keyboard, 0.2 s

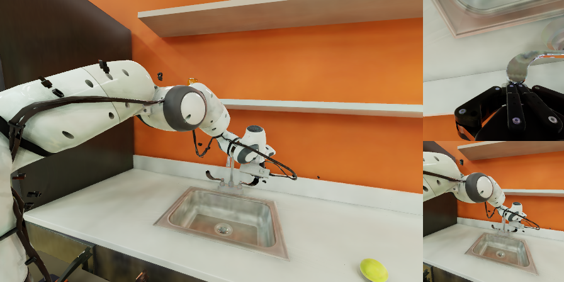R 279 331 831, 26 85 46, -88 1 48, 0. Camera 423, 1 15 99, 100 -5 0

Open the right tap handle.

> a12 s22 k1 q1 x1
